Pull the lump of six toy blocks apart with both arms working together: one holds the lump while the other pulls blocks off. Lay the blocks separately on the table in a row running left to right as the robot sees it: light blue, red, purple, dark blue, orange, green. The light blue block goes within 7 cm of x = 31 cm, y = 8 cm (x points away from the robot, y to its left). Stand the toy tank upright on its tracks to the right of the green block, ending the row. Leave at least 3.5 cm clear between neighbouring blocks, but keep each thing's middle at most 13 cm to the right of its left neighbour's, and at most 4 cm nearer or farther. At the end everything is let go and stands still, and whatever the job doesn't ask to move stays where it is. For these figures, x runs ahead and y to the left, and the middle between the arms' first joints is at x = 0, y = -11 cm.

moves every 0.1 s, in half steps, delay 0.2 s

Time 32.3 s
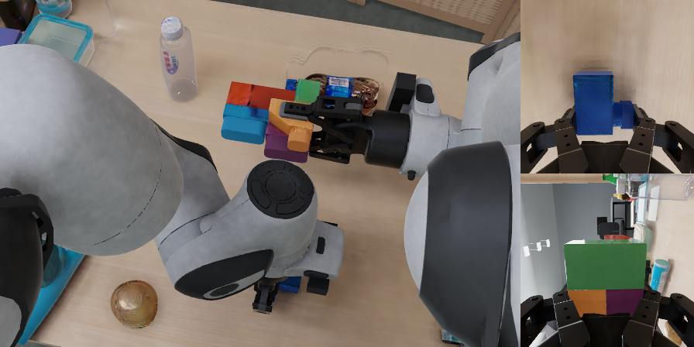C564 R508672354401501517501600500059e550573277 L505720312498600500481500402055e451565279

L499502496
L497500496
L496500499
L496498499
L496498499
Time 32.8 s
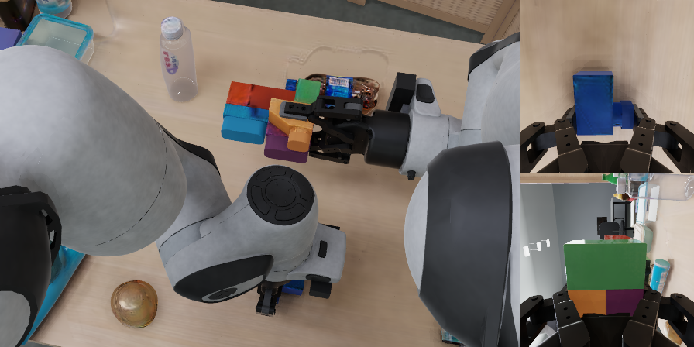C564 R508672354401501517501600500059e550573277 L506720311499600501481501402055e452565280

hold
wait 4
R500500500478500504490 L500496502500500502522
R502500500455500509490 L500494502500500502522
R502500500435500512490 L500494502500500502522
R502498502427500514490 L500494500500500502515
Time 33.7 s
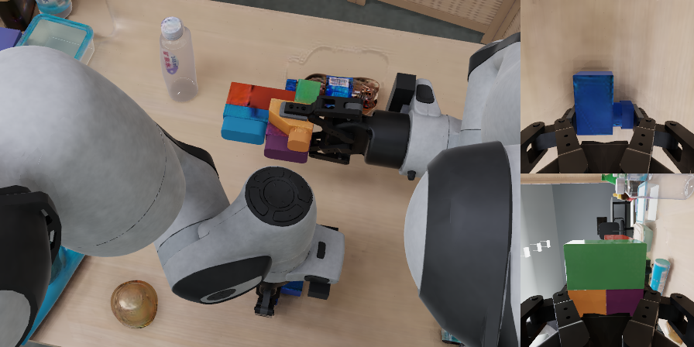C564 R508673354401501517500600496059e550573277 L505721311499600501481501402058e452565279

R502498502423500514490 L498466500500500502506
R502498502421500515490 L498436500
R502496500419500515490 L491388504
R502496500419500515490 L478352510
R502496500420500517490 L449336532
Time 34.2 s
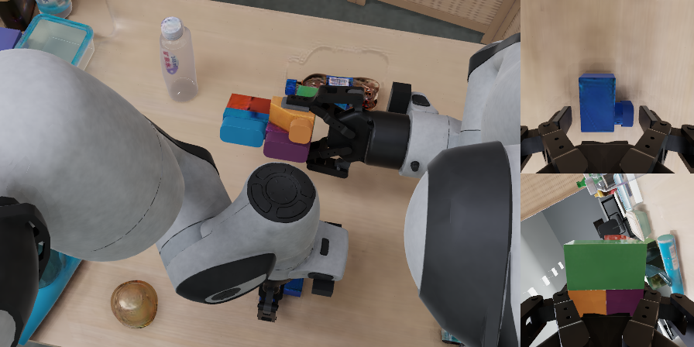C564 R508672353401500517492589454059e550573277 L507717311500600501483501402077e450563275

R502496500420498517490 L426334551
R502496500420498517490 L406346565503504504485
R502496500420498517490 L400356572500504502485
R502494500420498517490 L400366574498504500489
R502494500420498517490 L406370575
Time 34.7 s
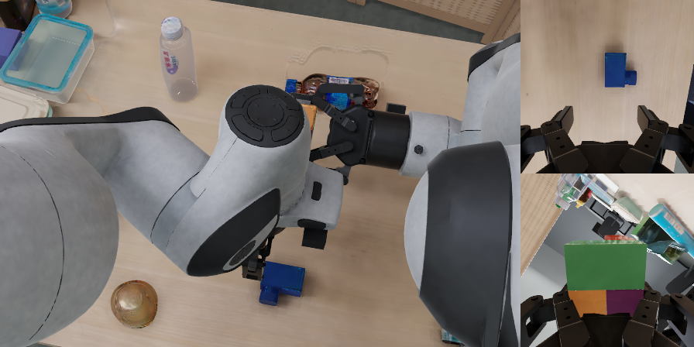C564 R508672353402500518485552416059e550573277 L498687322499600503482503402064e440555249

R502494500420498517490 L417372579493504497500
R502494500420498519490e518500501 L424374584493504497500
R502494500442498515490e518500501 L446392604493504497500
R502494500463498511490 L465410625494506499500
R504496499481498506490 L514468617492506501500
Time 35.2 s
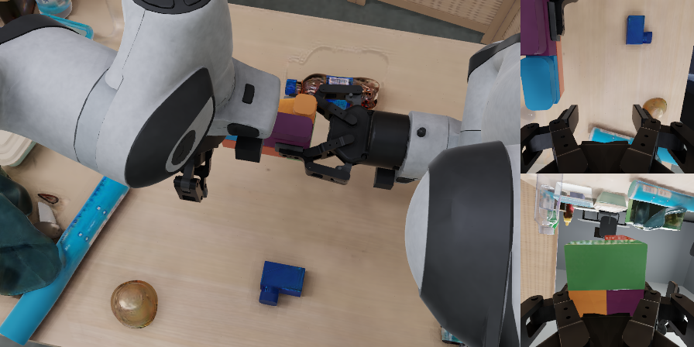C564 R508671353402499519481508402059e550573277 L481663338500600505483505402062e435555239

R504496499488498502490 L557522605490506502500
R502496498492496501490 L589572561488506500500
R502496498492496501490 L604600523488504500500
R502498498494496501490 L594592503492504500500
L578574493494502499500
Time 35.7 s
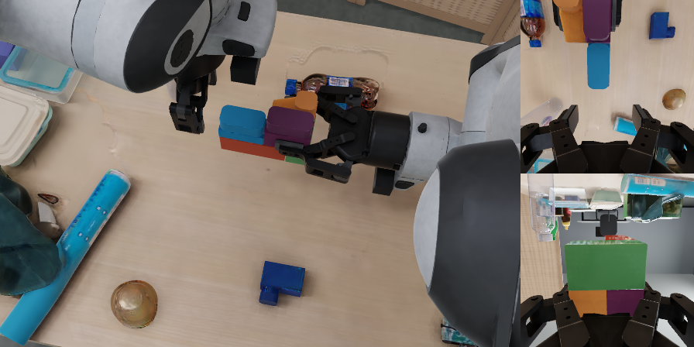C564 R508671354402498519481500402059e551573277 L486662353499600504481504402062e437555250

L557548497
L539530503
L526518507
L518512509
L516508509
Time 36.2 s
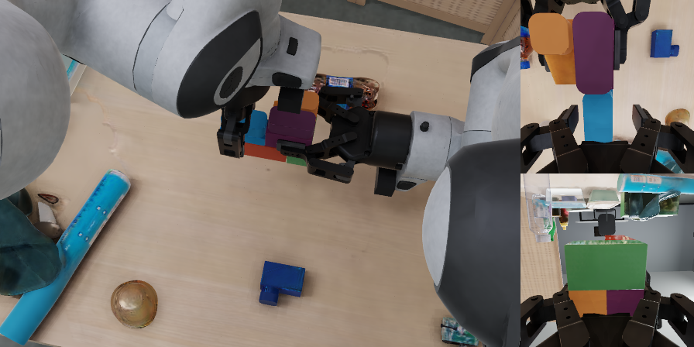C564 R509671353402498518482499402059e552573277 L495671350499600502481502402062e439556259

L516508509
L516508509
L514510508
L509508506
L505506503
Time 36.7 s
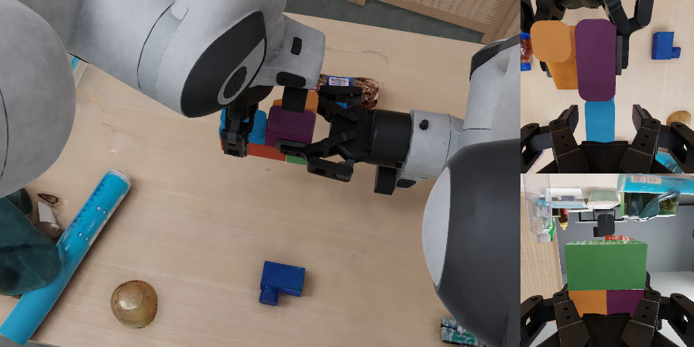C564 R508670353402498518483499402059e552573277 L497672351500600502481502402062e440556261

hold
hold
L496496501
L496496499
L496496499
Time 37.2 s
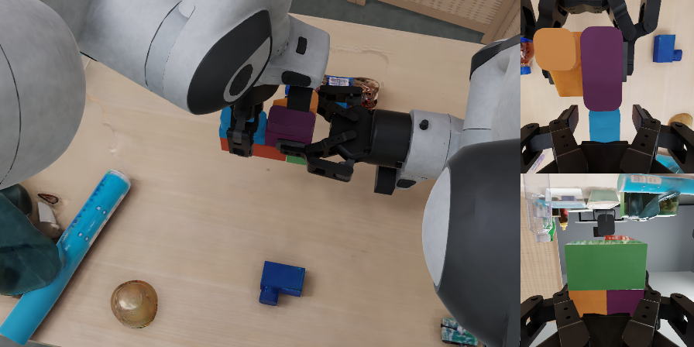C564 R508671353402498518483499402059e552573277 L498673352500600501480501402062e440557263

L496498499
L496498499
L496498499
L496498499
L496498499
L498498498
L497498496
L497498496
L495494497
L491490498
L491492498
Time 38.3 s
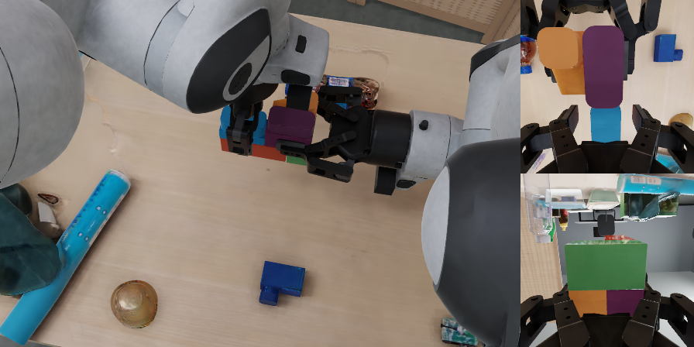C564 R508671353402498517483499402059e552574278 L498672352500600502481502402062e440557262

L493494495
L495498493
L495500493
L495502493498502500460
L497502493498502500460
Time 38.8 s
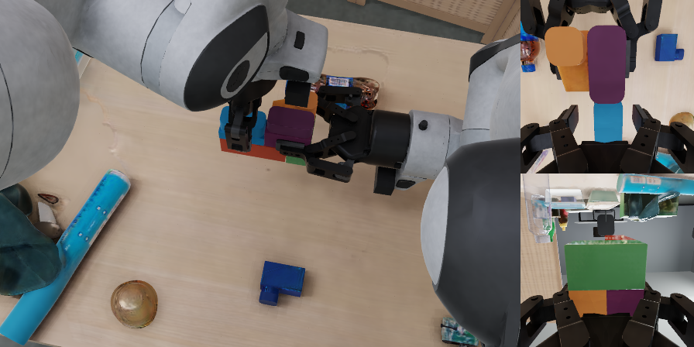C564 R508671353402498517483499402059e552574278 L497671352500600503481502402062e440557262

L497500494498502500460
L499498496498502500460
L500498498498500500461
L502498500498500500470
L502500500498500500471
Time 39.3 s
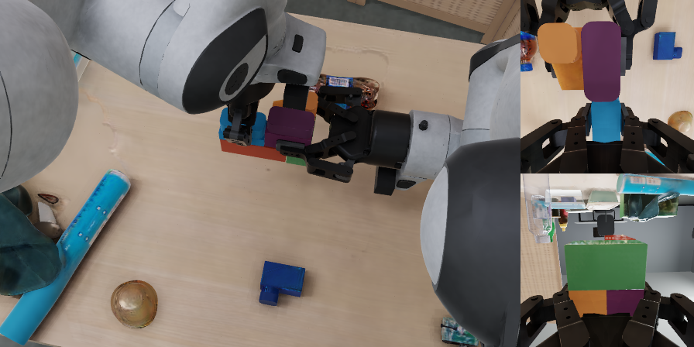C564 R508671353402498517483499401059e552574278 L496671352499600502481502402029e440556261

L502500500498500500471
hold
hold
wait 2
L502498500499500492490
L500494502497500482490
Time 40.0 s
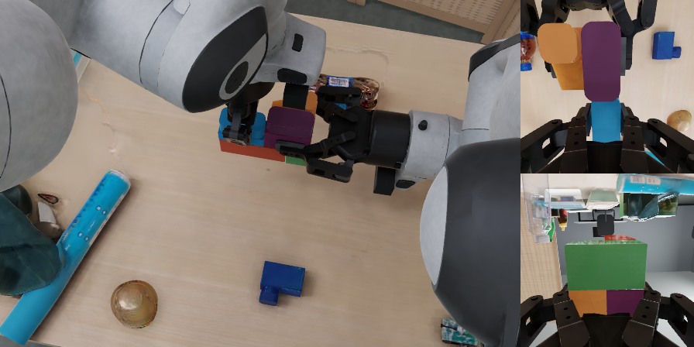C564 R508671353401498517483499401059e552574278 L496671352499600502481501402029e440556261

L498490500495500474490
L496488501496500468490
L496484501498500468490
L494482501500500469490
L494474501504498479490
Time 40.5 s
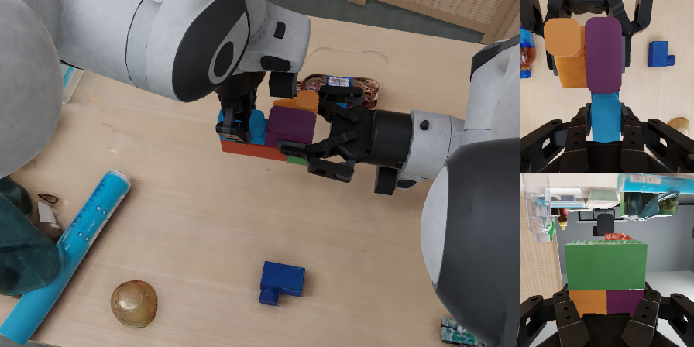C564 R509670353402498517483499401059e552574278 L496670352513599495480498402029e439556261

L494468501506498489490
L494458501509498502490
L492450500508498513490
L492460501507496513490
L495474505506496511490
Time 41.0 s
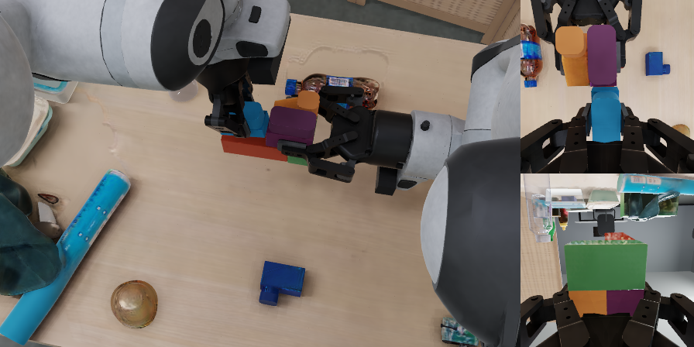C564 R509671353402498517483499402059e552574278 L496665351520598495479500402029e438556257

L497488507505494507490
L495500507503494506490
L495504507503494506490
L496502509503494506490
L498502509503496504490
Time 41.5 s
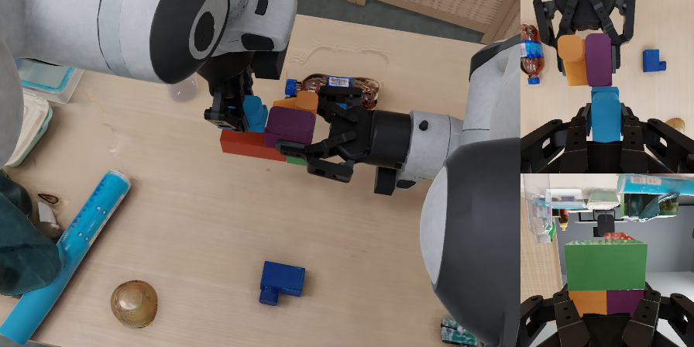C564 R508671353402498517483499402059e552574278 L496661351516599497479500402029e437555254

L500502508
L501502508
L503502506
L503502506
L503502506
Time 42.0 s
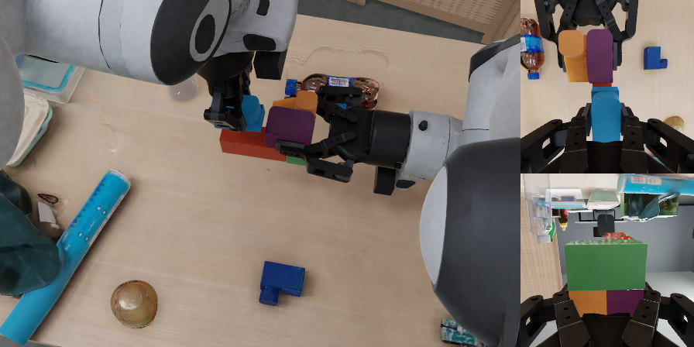C564 R508671353402498517483499402059e552574278 L495661351514599497481500402029e437555254

L501502506
L501502506
L501502504
hold
hold
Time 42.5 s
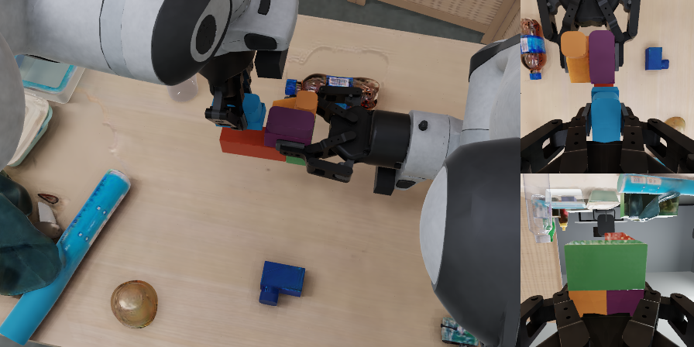C564 R508671353402498517483499402059e552574278 L495661352515599498481501402029e437555254

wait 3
L479502477502520502490
L457504457504540501490
L428514430507568503490
L401522407509584504490
L386538402509594506490
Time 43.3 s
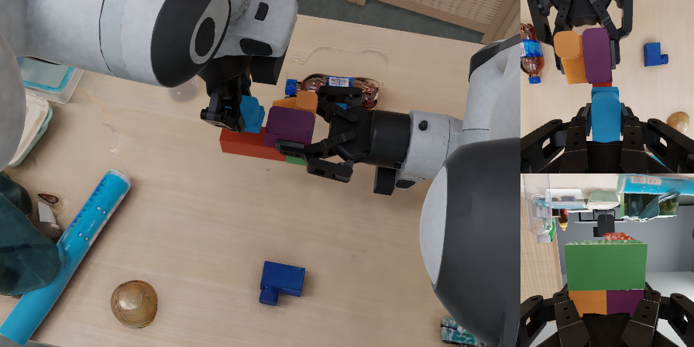C564 R508671353402498517483499402059e552574278 L494663351514599498470502405029e437555254

L380552403511598506490
L384572414511602506490
L390586425511604504490
L395596430511604504490
L398600434511604502490
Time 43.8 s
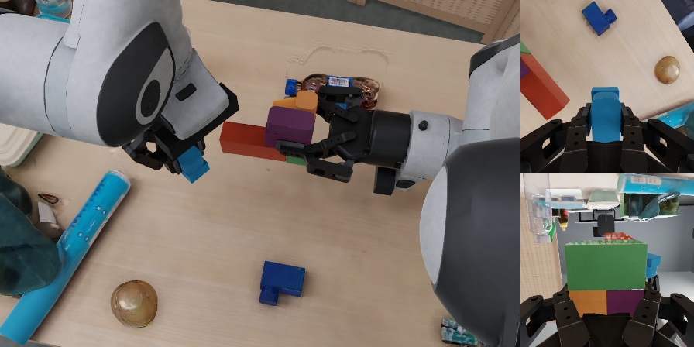C564 R508671353402498517483499402059e552574278 L475672339507600496422503437029e434554244

L405602437511604502490
L409602440511604502490
L427614449509584502490
L445628455506564501490
L469628467502538500490
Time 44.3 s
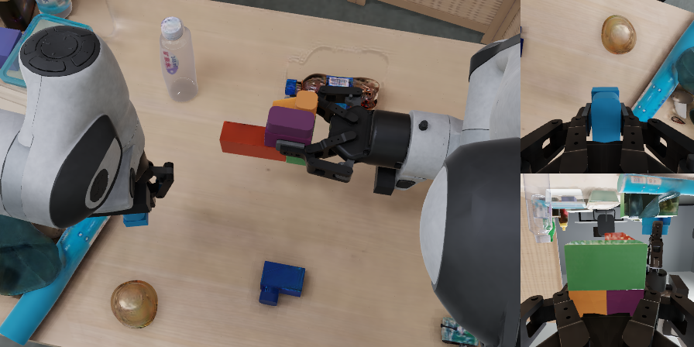C564 R508671353402498517483499402059e552574278 L454693330501600500400501502029e432555247

L485622476498522498490
L495602487496512499490
L499582492498506500490
L497562496
L498546500
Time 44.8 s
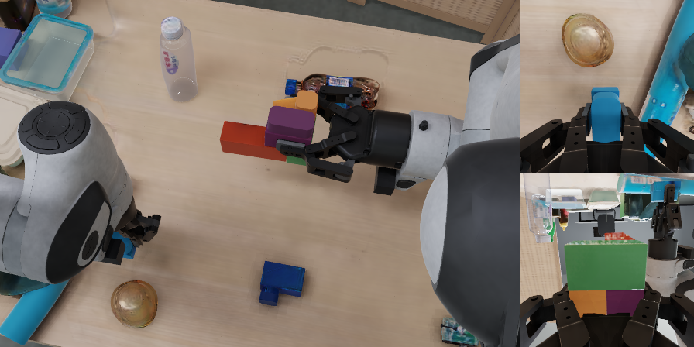C564 R508671353402498518482499402059e552574278 L451712326502600501402502518029e434556263

L498532502
L500524502
L500516500
L500510498
L498506498
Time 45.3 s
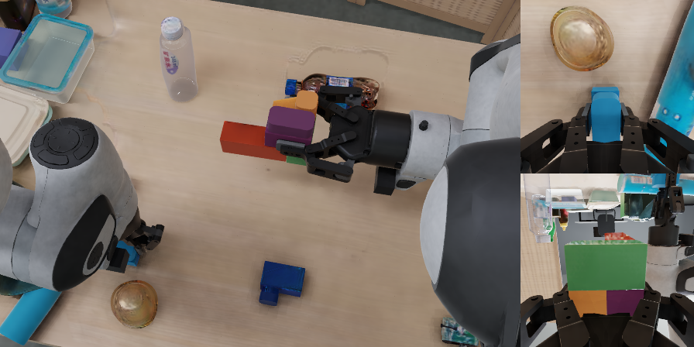C564 R508671353402498518482499402059e552574278 L451718327502600501402502519029e436559273

L497504496
L497502496
L497502496
L499502496
hold
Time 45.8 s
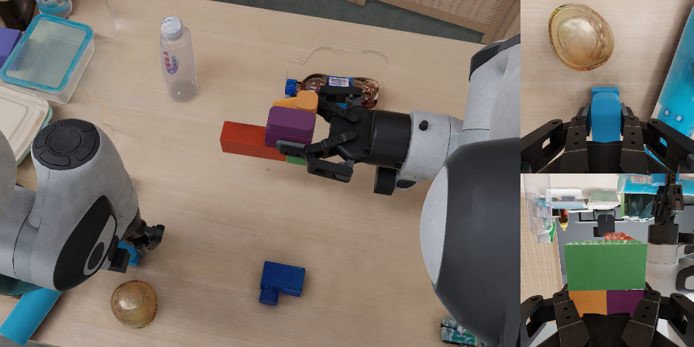C564 R508671353402498518482499402059e552574278 L451719327501600501402501519029e436560274

hold
hold
hold
hold
L500498498500500500523
L500496498500500500523
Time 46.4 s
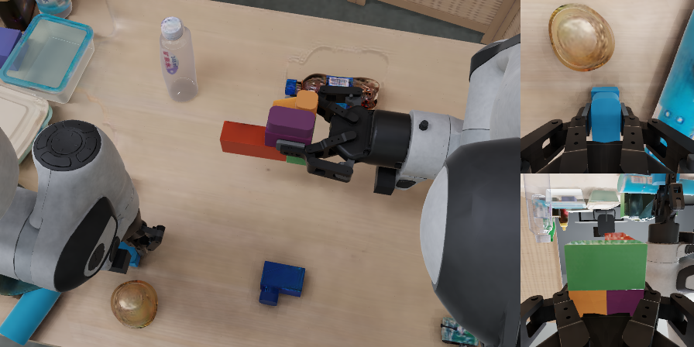C564 R508671353402498518482499402059e552574278 L451719327501600501402501518029e437560275

L500496500500500500523
L500496500500500500515
L500466500500500500506
L500436500
L503388506498498500500
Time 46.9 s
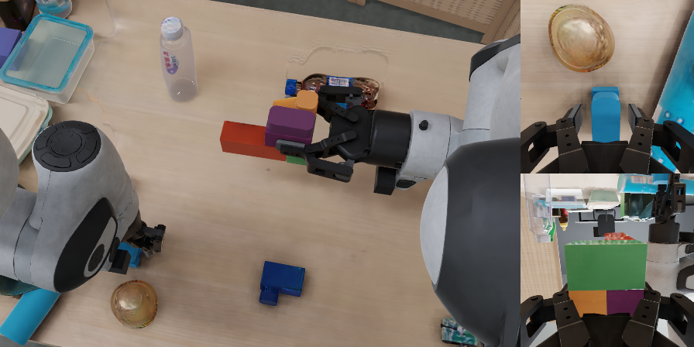C564 R508671353402498518482499402059e552574278 L451719327501600501402501518052e436559271

L508350511498494500500
L521348525500464498500
L531362535502436498500
L543388545500414498510
L547412552496404499510
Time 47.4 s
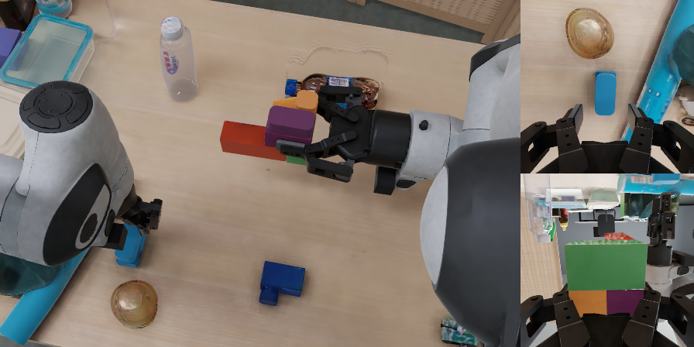C564 R508671353402498518482499402059e552574278 L452700331501600502400501505052e432555256

L548426562494400499507
L549432568493398497500
L552436572493398497500
L555440573493398497500
L560448572491396496500
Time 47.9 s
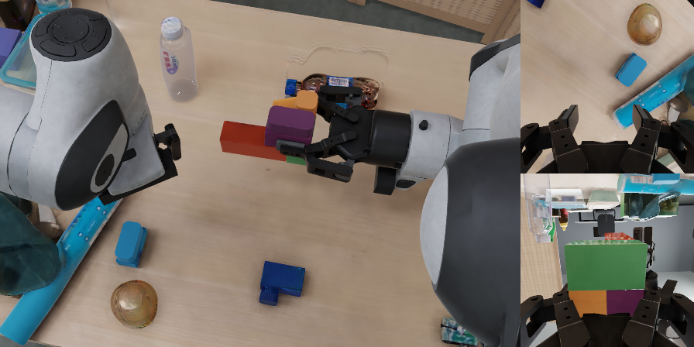C564 R508671353402498518483499402059e552574278 L460686341500600505413502452062e432554248

L567454573491396496500
L581470564491400496500
L594484556489406496500
L609504528489436496500
L617520506489464498500
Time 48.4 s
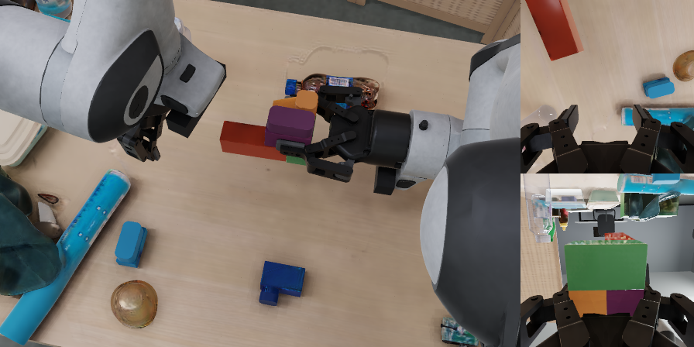C564 R508671353402498518483499402059e552574278 L472676354500600506465505406062e435555255

L602526493490484500500
L587524486492492501500
L563516490494496501500
L544510496
L527504501
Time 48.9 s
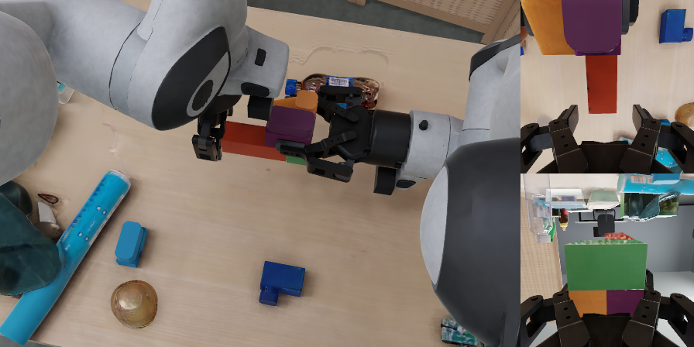C564 R508671353402498518483499402059e552574278 L488679353500600503481503402062e439557262

L517500505
L513498506
L511498504
L511498504
L511500502
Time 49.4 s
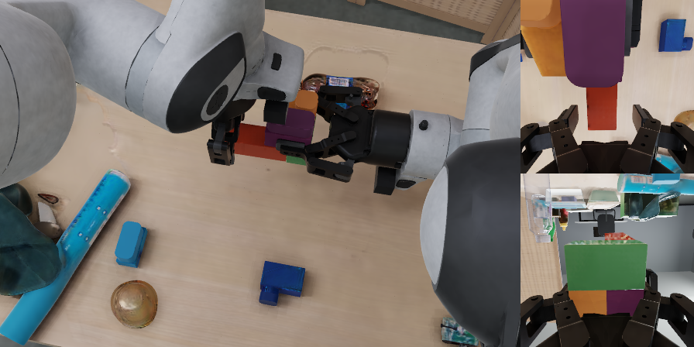C564 R508671353402498518483499402059e552574278 L492680352500600503482503402062e440557264

L511500502
L506500501
hold
hold
L496498499
L496498499
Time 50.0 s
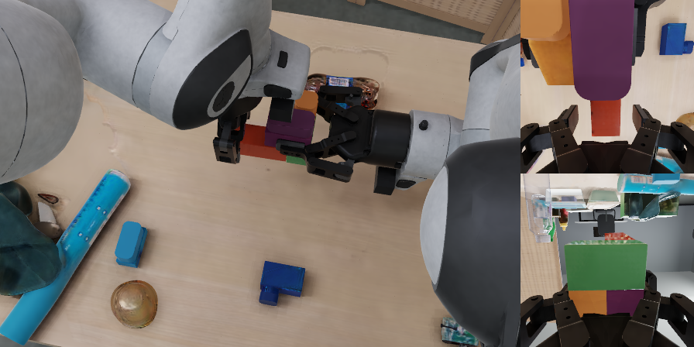C564 R508671353402498518483499402059e552574278 L493680353500600502481502402062e440557266

L496498499
L496498499
hold
hold
hold
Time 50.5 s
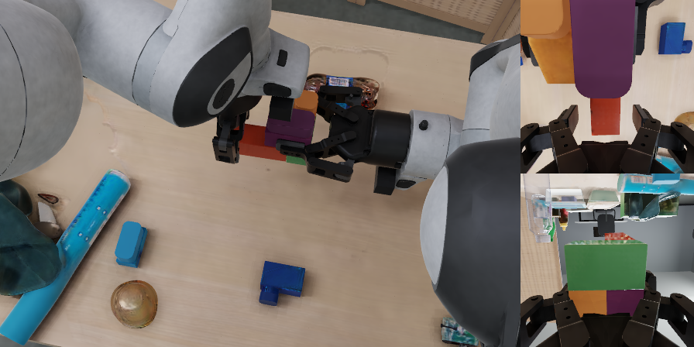C564 R508671353402498518483499402059e552574278 L493680353500600501481501402062e440558266

hold
L500498498500502500460
L498498498500502500460
L498498498500502500460
L498498498500500500460
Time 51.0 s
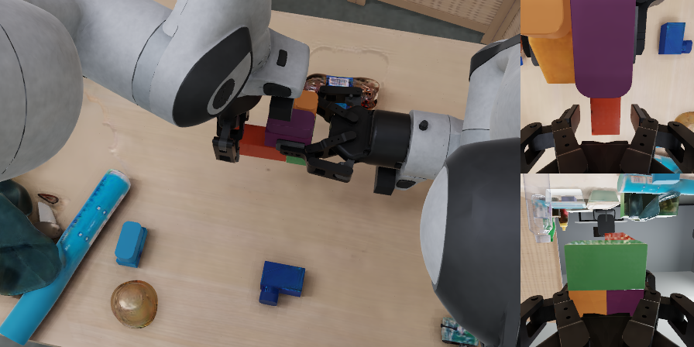C564 R508671353402498518483499402059e552574278 L493680353500600501481501402049e440558266

L498498498500500500461
L498498498500500500470
L498498500500500500470
L498498500500500500470
hold
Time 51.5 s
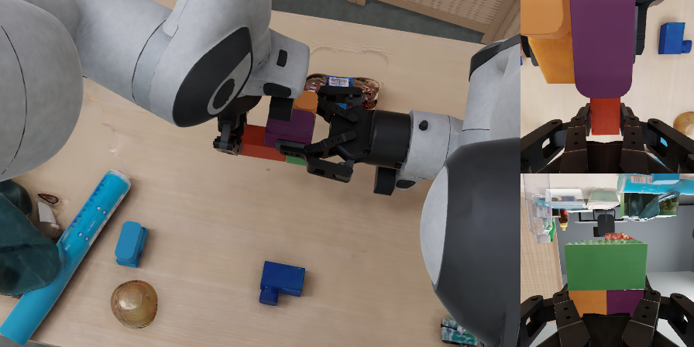C564 R508671353402498517483499402059e552574278 L493680353500600501481501402030e440557266

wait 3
L496502501501502504490
L494504501502502510490
L492510501502502512490
L492516501503500514490
L492530501502502510490
R504500501 L491542504500502508490
R504500501 L482550499498500502490
R502502502 L477554498
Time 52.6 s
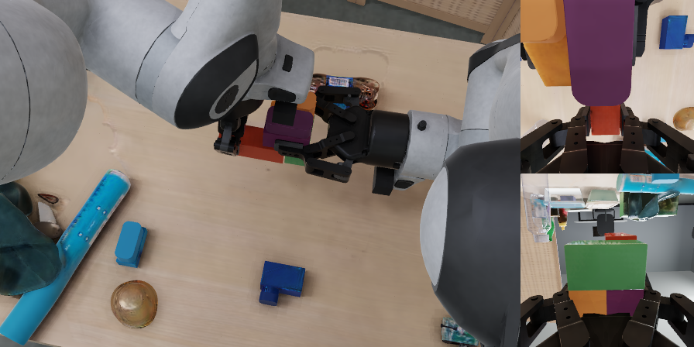C564 R508671353402498517483499402059e552573278 L492680352494600503480502402030e440558266

L468546494500496492490
R496502499 L461538489502498487490
R496502499 L472528491502500487490
R496502499 L484516493502500489490
R496502499 L497506496505500493490
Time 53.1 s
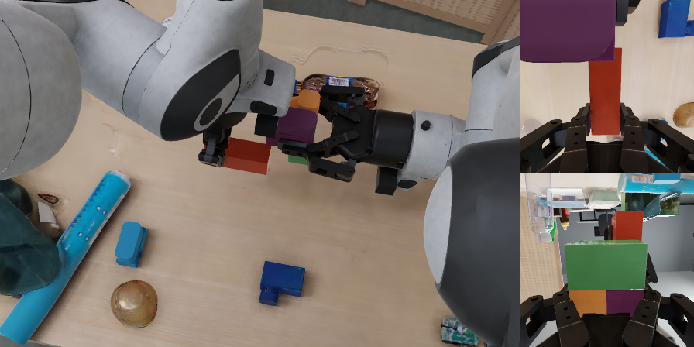C564 R509671353402498518482499402059e553573278 L485688351495600500481499402030e440558268

R496502499 L508502499505500493490
L510500500505500493490
L510502500505500493490
L508504499
L506504497
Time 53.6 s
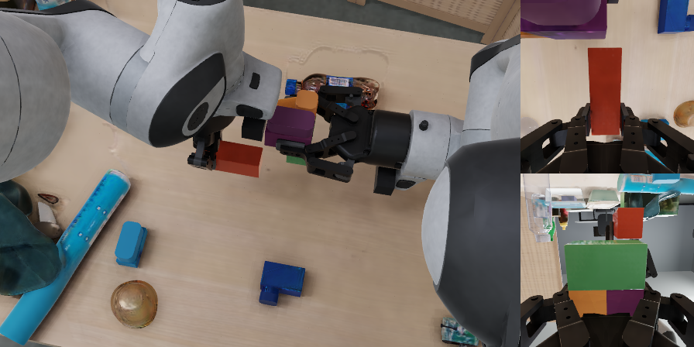C564 R508671353402498517483499402059e552573278 L484688351497600501481500402030e439558267

L504502497
hold
hold
hold
hold
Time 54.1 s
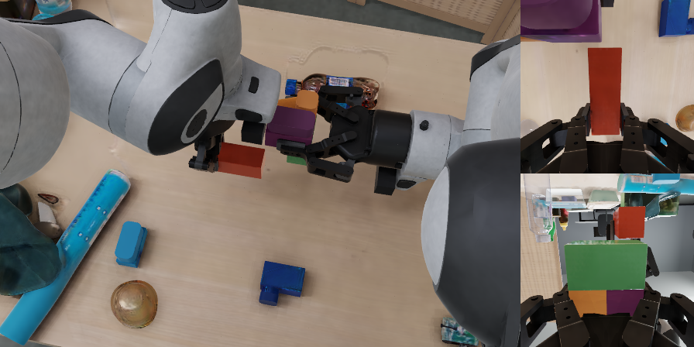C564 R509671353402498518482499402059e552573277 L485689350498600502481501402030e439558267

hold
hold
L490506490498528500490
L482510479498556500490
L472516469500580500490
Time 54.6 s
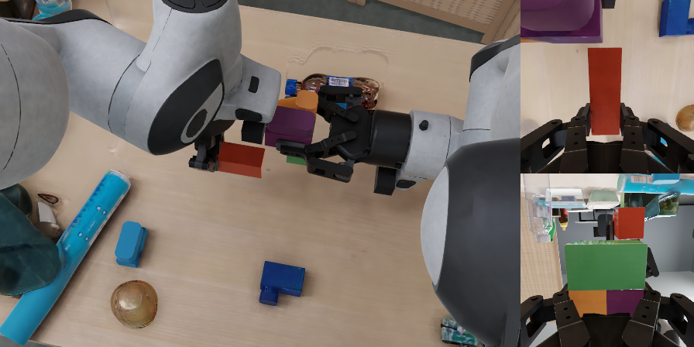C564 R508671353402498518482499402059e552573277 L484688350499600502479502402030e439557266

L467516464500590500490
L464516460500594500490
L464514458502596500490
L464512458502596500490
L466512458502596500490
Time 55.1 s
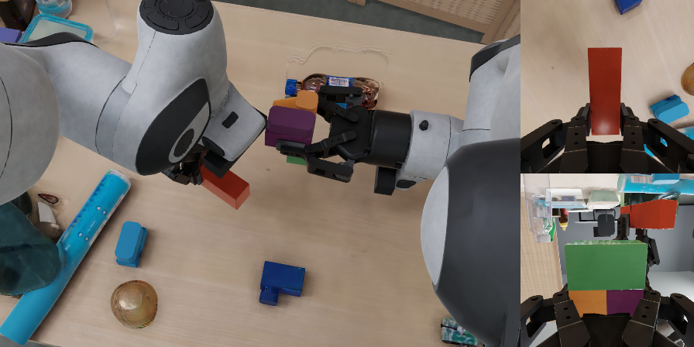C564 R508671353402498518482499402059e552573278 L480692345500600501435501424030e439557264

L467510457502598500490
L469510457502598500490
L474512458502598500490
L478516461500598500490
L483548466500574500490
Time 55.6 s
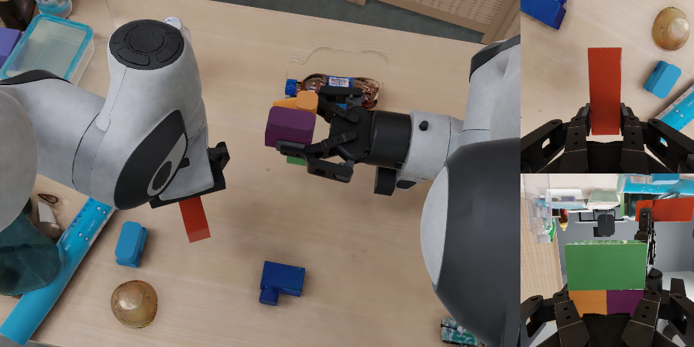C564 R508671353402498518482499402059e552574278 L474694339501600501403501477030e437556259

L487580472500550500490
L492598479500528500490
L496608489498516500490
L502596498498508500490
L505584505
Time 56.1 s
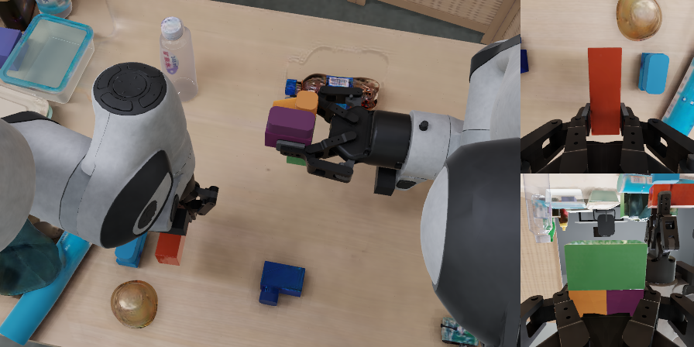C564 R508671353402498518482499402059e552574278 L471703333502600502401502515030e437556261

L507564507
L510552508
L512538510
L512532512
L512524512
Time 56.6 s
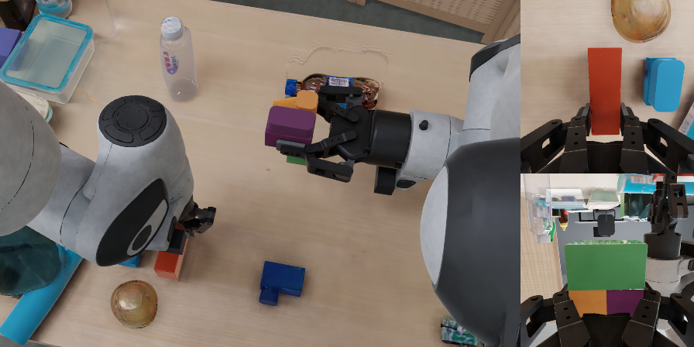C564 R509671353402498518483499402059e552574278 L470715332502600502402502518030e440560273

L512520510
L512516510
L512514508
L510514508
L510514508
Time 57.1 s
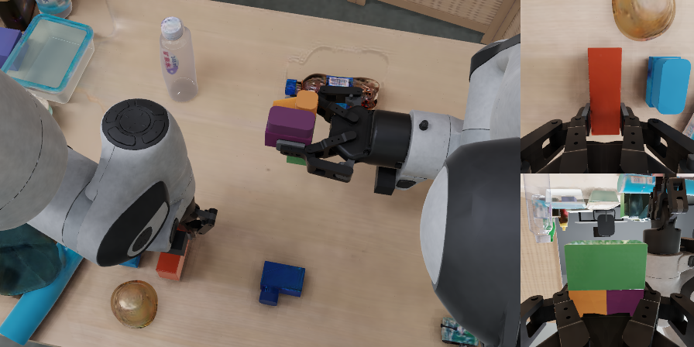C564 R509671353402498517483499402059e552574278 L470716332503600502402502518030e440561276

L510512508
L507510505
L505506503
hold
hold
